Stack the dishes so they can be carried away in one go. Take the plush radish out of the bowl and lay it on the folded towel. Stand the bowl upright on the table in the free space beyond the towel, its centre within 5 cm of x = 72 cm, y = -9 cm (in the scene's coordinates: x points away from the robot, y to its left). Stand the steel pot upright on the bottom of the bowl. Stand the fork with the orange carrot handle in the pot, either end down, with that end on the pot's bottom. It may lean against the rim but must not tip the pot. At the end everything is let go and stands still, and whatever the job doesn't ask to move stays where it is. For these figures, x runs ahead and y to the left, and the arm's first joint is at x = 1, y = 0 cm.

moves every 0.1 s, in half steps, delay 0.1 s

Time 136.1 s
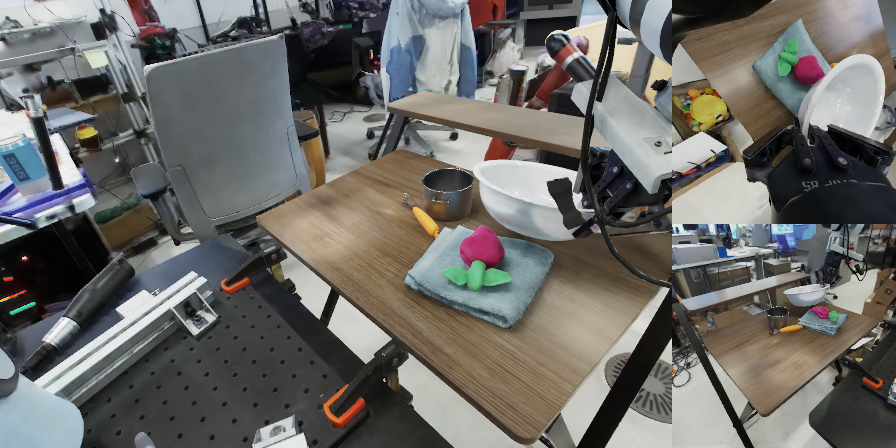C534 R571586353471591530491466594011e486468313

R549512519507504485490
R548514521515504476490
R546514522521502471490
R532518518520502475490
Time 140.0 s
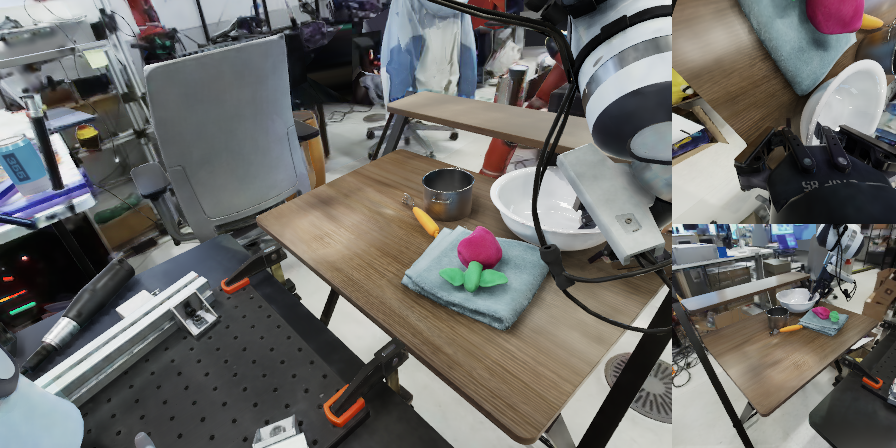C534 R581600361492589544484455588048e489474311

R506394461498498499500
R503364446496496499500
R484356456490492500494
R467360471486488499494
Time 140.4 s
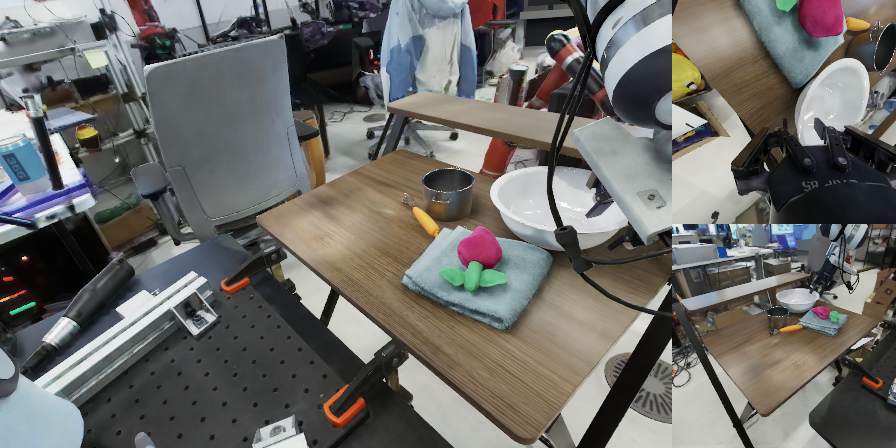C534 R584586357494589544483455588049e486467310

R439392512481482498495
R418422546477480497500
R399462582470478496500
R392490603467478493500
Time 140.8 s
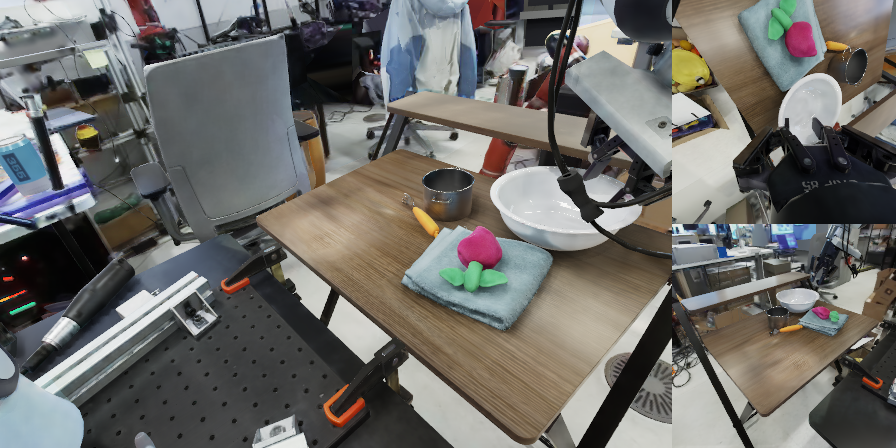C534 R575574364492592538472461588044e479456314

R393506614465478489500
R398510615465478486500
R406510612465478486500
R412506607466480485500
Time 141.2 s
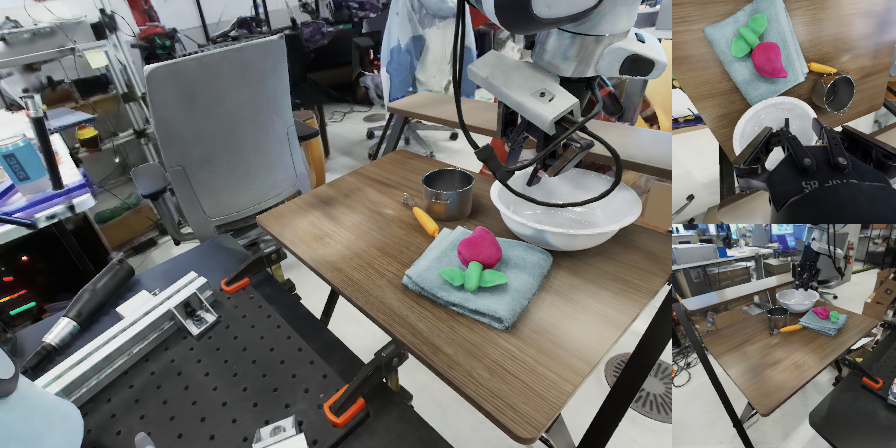C534 R557578386492597522457476587044e471453326

R420504607467480483500
R424504608467480483500
R434510606471484484500
R442516605476488485500
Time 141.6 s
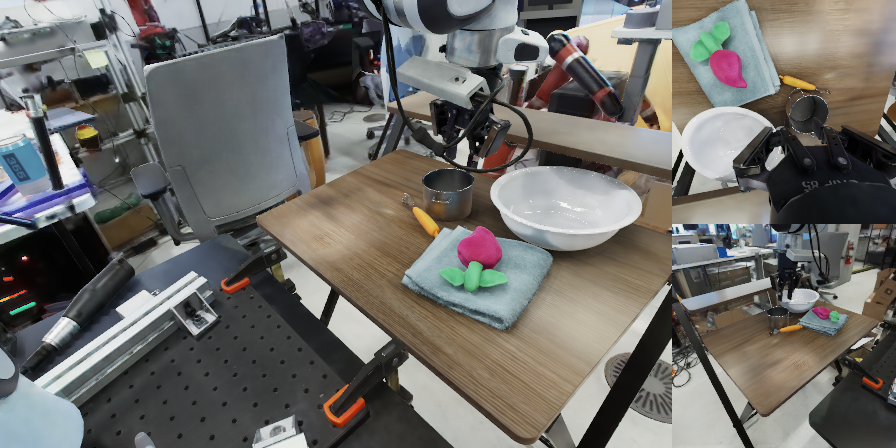C534 R542580402495599510446489583044e463453336

R470522581482494488500
R491524558486498491500
R516516528489502494500
R532504508492504494500
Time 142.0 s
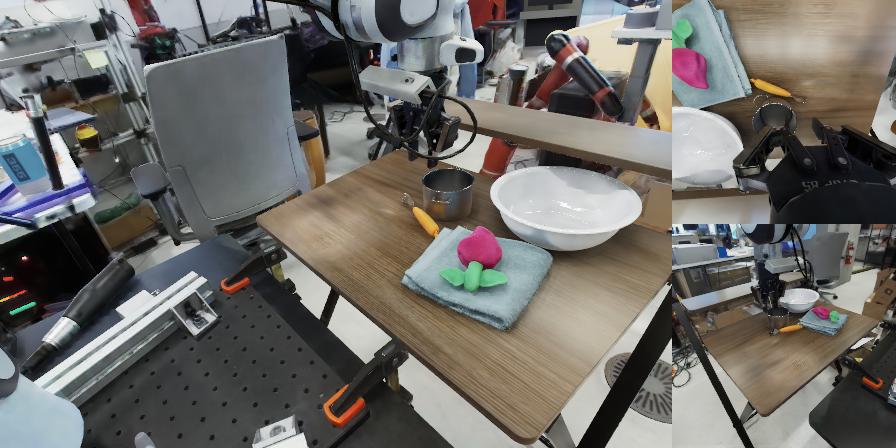C534 R530584416497600504440496580044e458457344

R537494499492506494500
R534488500492506494500
R529488503492504494500
R525488505494504495500
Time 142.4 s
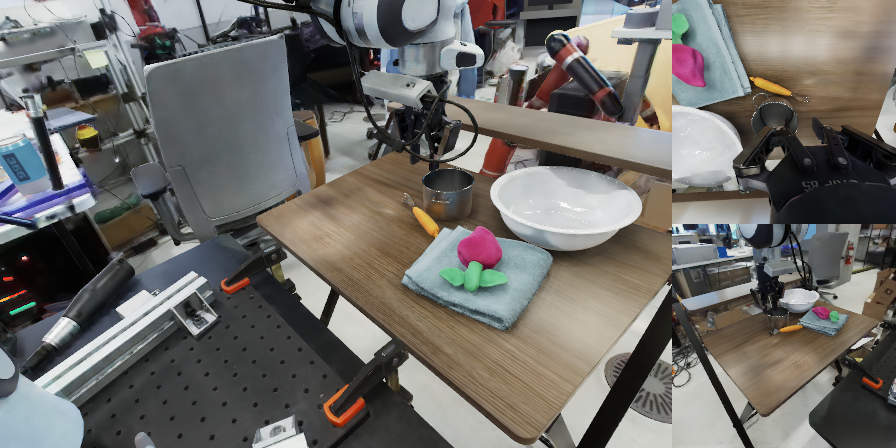C534 R532585415498600503441497580044e458458344

R519490505494504498500
R512494505
R507498504
hold
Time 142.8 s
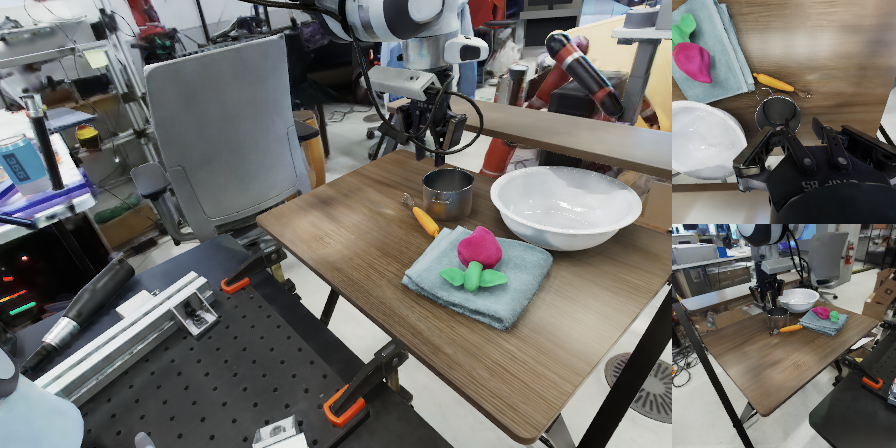C534 R535584416500600500442500582044e459459345

hold
hold
hold
hold
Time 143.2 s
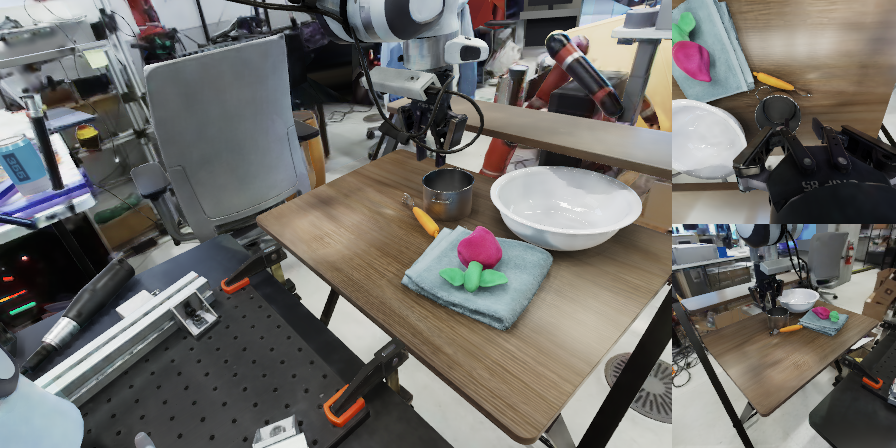C534 R535584416500600500442500582044e459461346

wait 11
R496520499
R494540501
R494560501
R495574503
R499574507
R501568511
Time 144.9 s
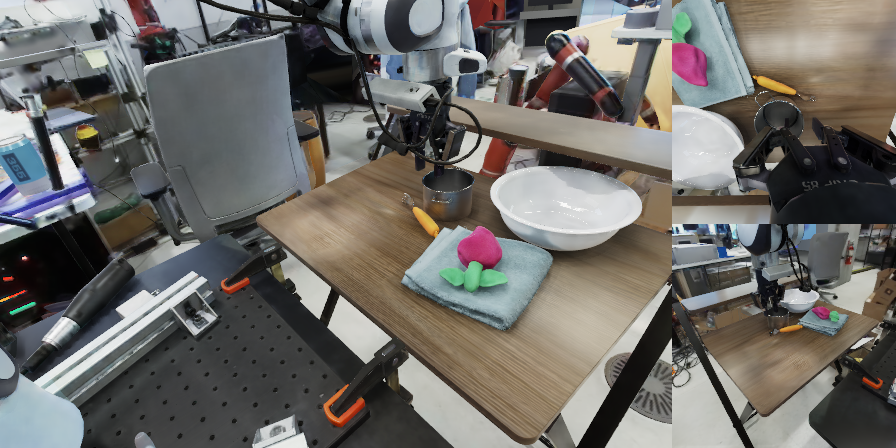C534 R534590414499600498442501581044e459463347

R506546515
R506528518505500497500
R509516520507500498500
R509512520507500498500
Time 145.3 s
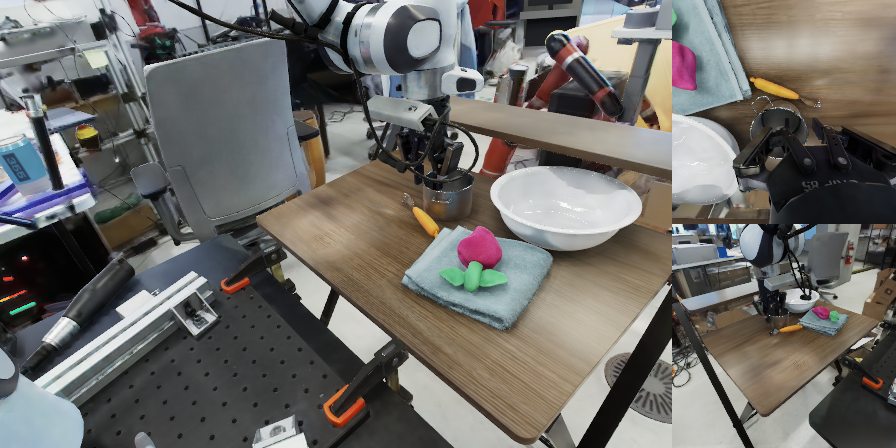C534 R534596414499600497442502581044e460466348

R508512519507500498460
R506512518506500499460
R504512514506500499460
R504512511503500500468
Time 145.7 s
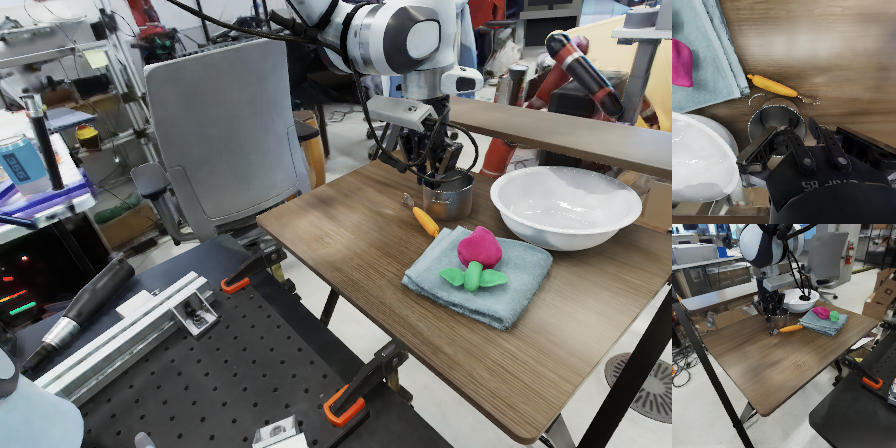C534 R534596415500600499442501581027e460466348

R503508505503502500478
R502504504502502501488
R500500500502500501495
R498502499500500500495
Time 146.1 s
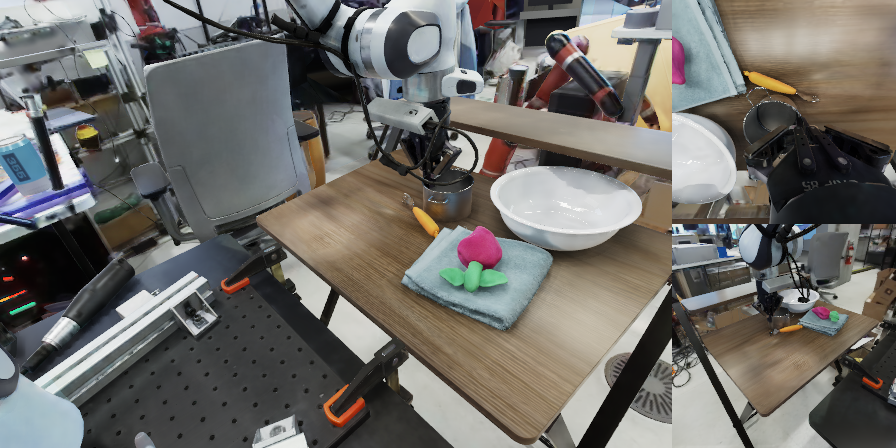C534 R535597416501600500442500582005e461467348

R498502499500500500495
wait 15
R502480501
R506458505
R513414513500496500495
R520370519499492502495
R530330511499480502495
R538308501496470502495
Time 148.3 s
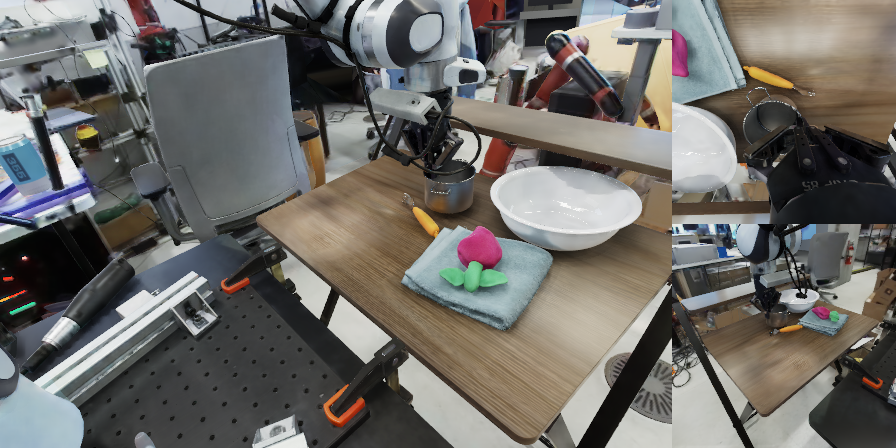C534 R537588420501600502439499580005e460464347

R549324465494464501495
R559350435494464501495
R570398392493462499495
R575434365493460499495
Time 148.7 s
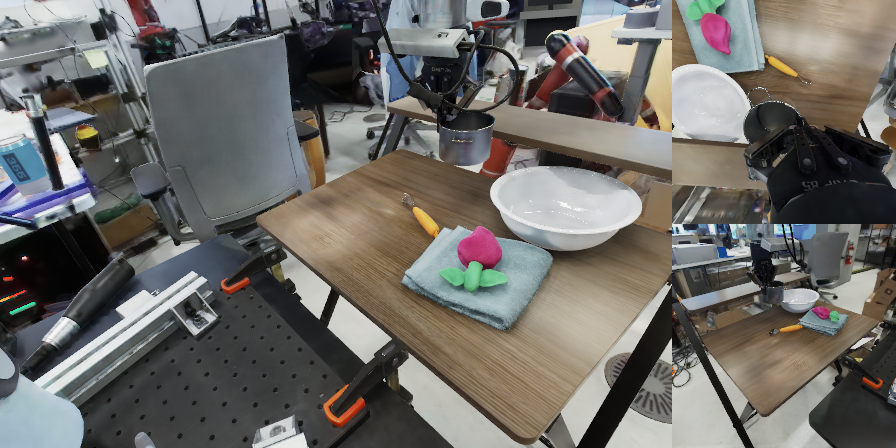C534 R543569418500600503428498569005e460458342

R574466344493456499495
R566484334493454499495
R562494336494454498495
R560498345497454497495
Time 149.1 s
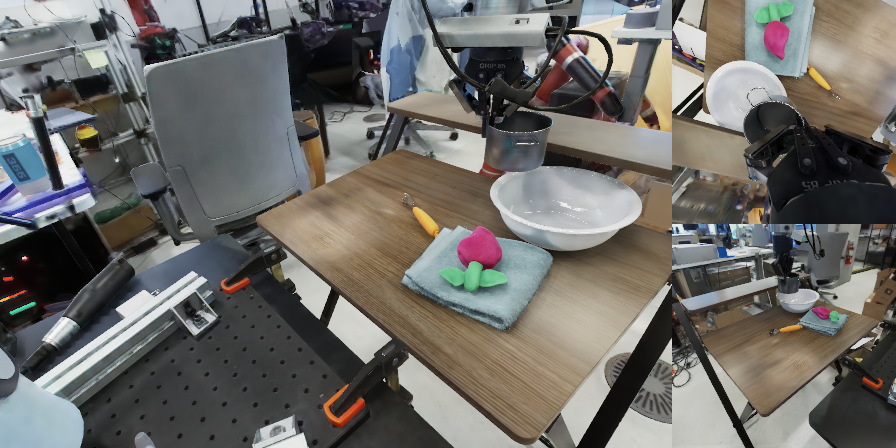C534 R557567397499600502415498553004e466454334

R552514374497456497495
R546528400497460497495
R534548445497466497495
R529568480495472496495
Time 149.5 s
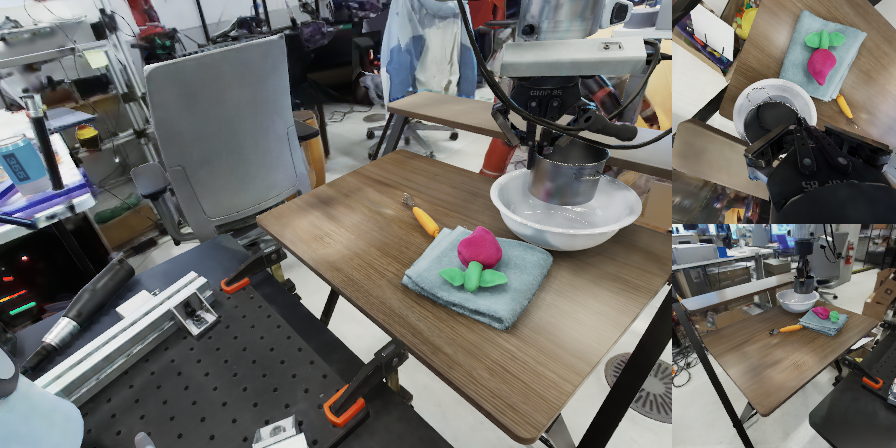C534 R566575377498600502406498533004e472456328

R522574511497482495495
R522570526497488495495
R525554533497492495495
R529538531497494495495
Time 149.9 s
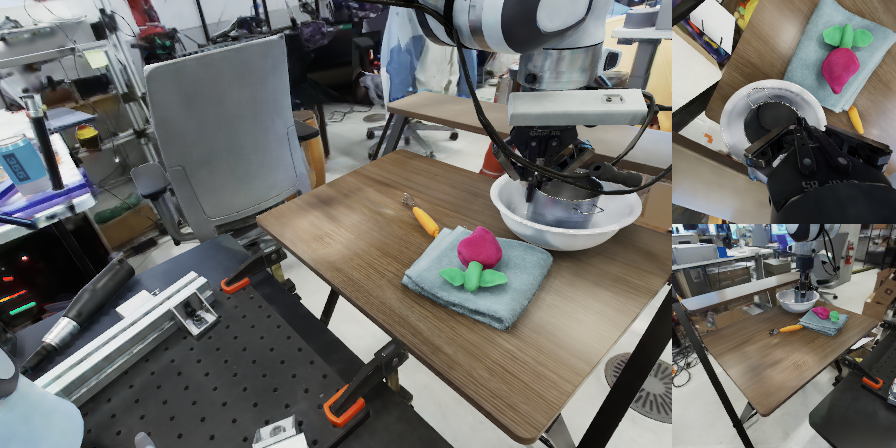C534 R565587378498600502404497527004e475461328

R530524527497496495495
R529516524497496495495
R528510520495498493495
R526508519494498495495
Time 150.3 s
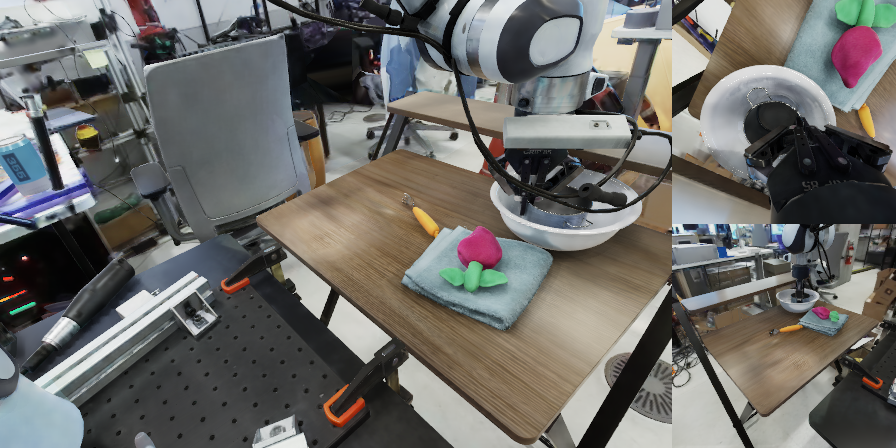C534 R566595382498600503403497526005e477468331

R520504511495498496495
R517502504494500498495
R515502497494500498495
R513502497494500498495
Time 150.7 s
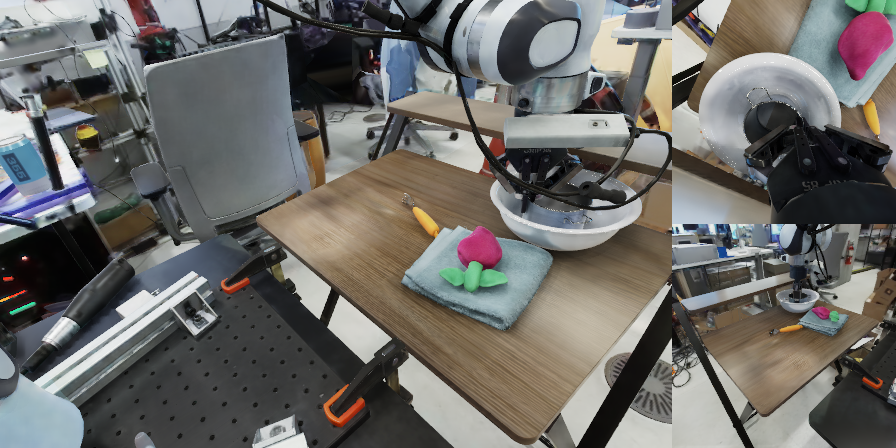C534 R568595384499600503403498525005e478470331

R511502496494500498495
R511500496494500498495
R511500496494500498495
R511500496494500498495
R511500496494500498495
R509500495494502498495
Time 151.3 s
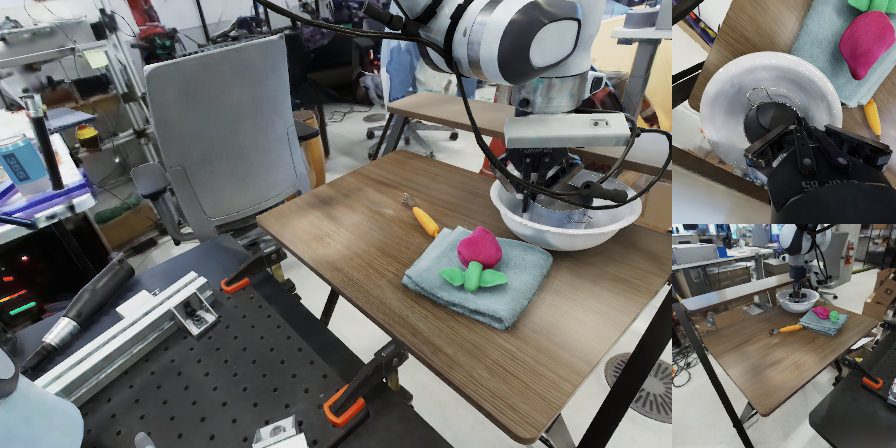C534 R568595384500600503403499524005e478470332

R508500496496502499495
R507500495
R507500495
R507498495496502499531
R507498495496502499531
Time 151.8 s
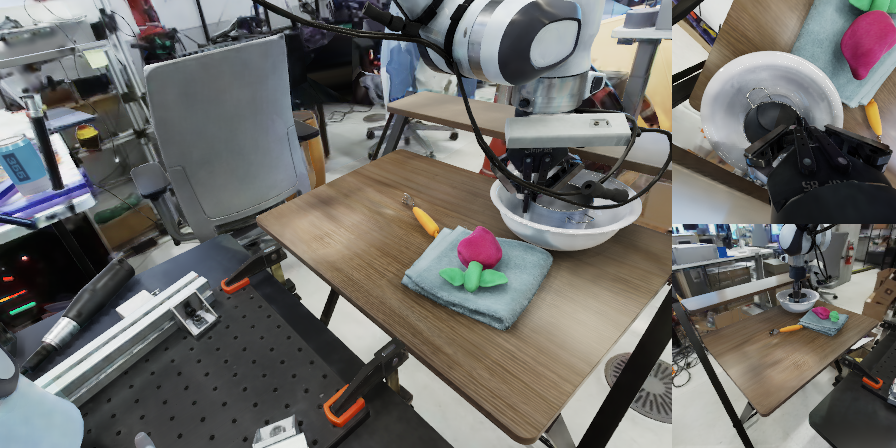C534 R568595384500600503403499524005e478471332

R507496495496502499530
R510488498496502499521
R507458501497502500511
R504432501
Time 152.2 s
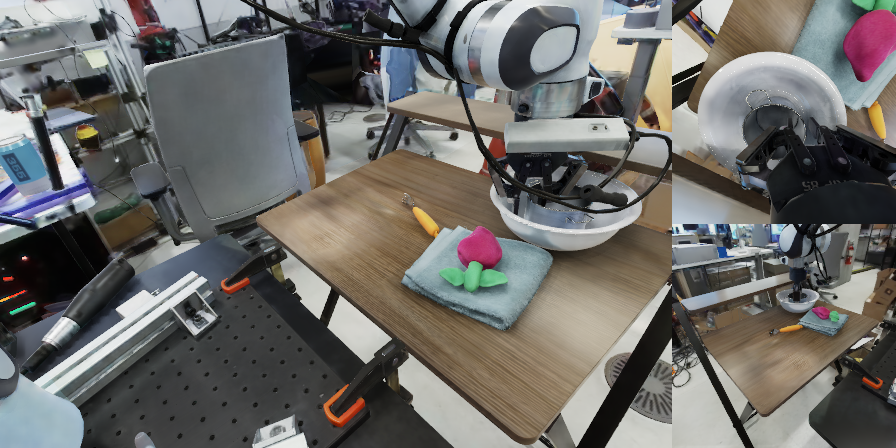C534 R568597384500600501403500524034e478472332

R477406502500498500500
R449388502502494501500
R392392505509474502505
R343406505516454503505
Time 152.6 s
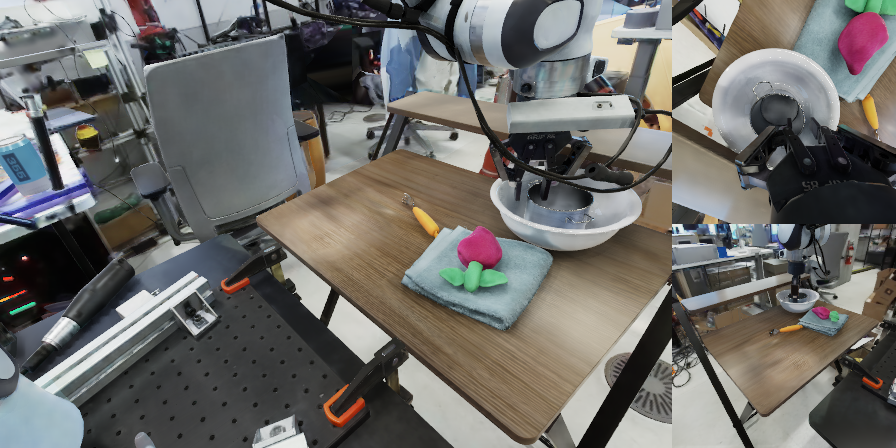C534 R567588387501600503402500522036e475465330

R308434503522438502500
R291458499524432502500
R313492488524438502500
R342516484523446501500
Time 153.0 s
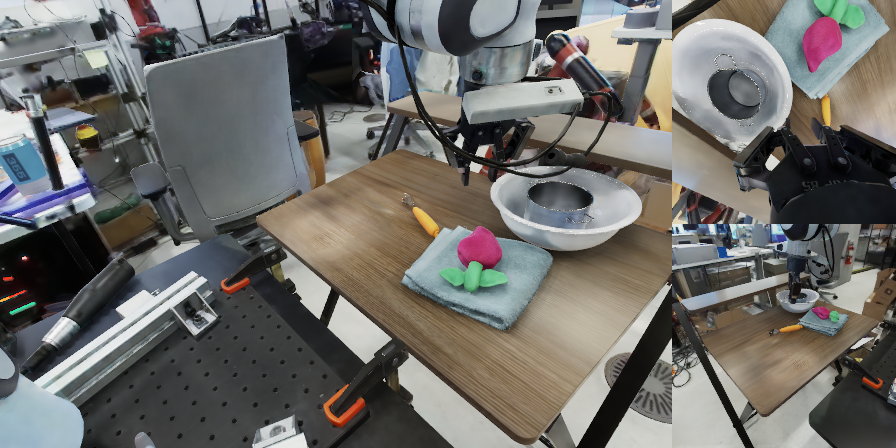C534 R546584393498599513400498495041e470453327

R396530479516464500500
R438538478510478498500
R470518480507488498500
R486502489505494497500
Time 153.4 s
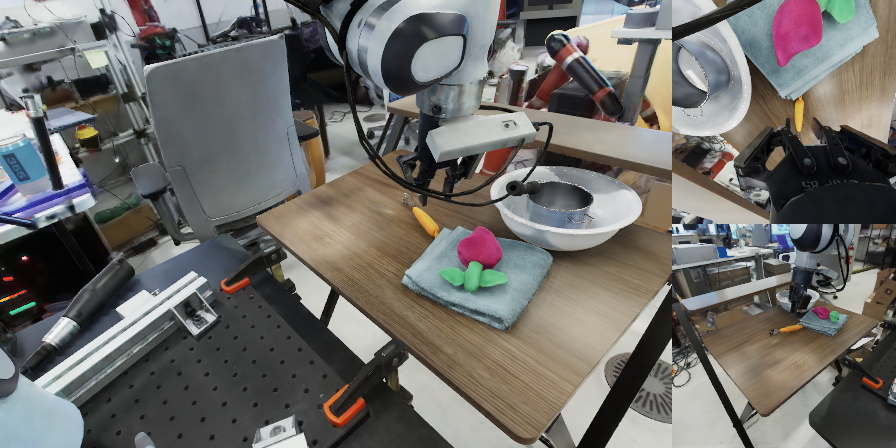C534 R531591391494598519403499476041e469449323

R491490492504496498500
R492484494
R491482495
R492482494
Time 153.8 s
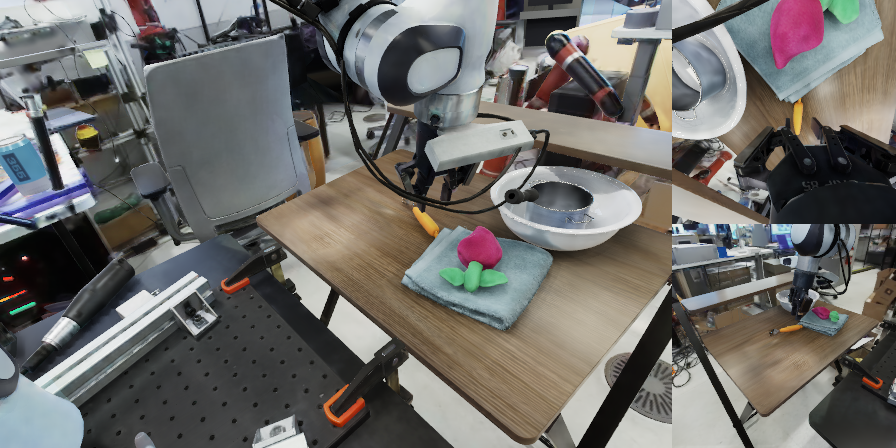C534 R531592391494598519403499476041e470449323

R492484494
R492484491
R494486492
R494488495
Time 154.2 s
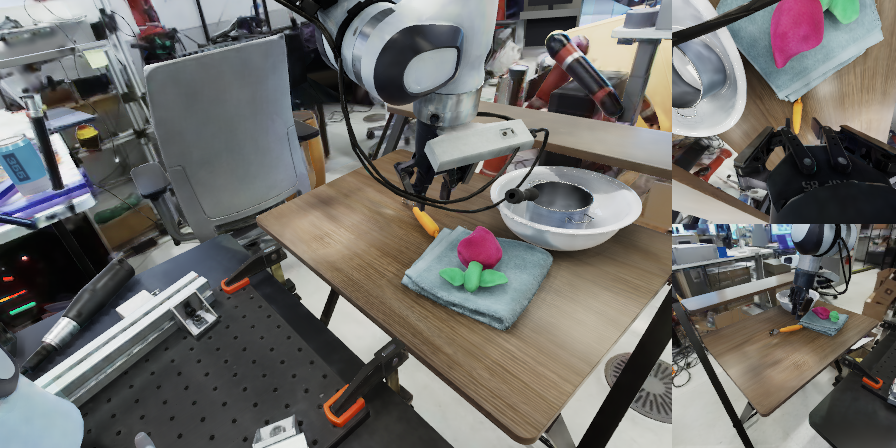C534 R530591391494598520403500475041e469449323

R497494497
hold
hold
R502504501
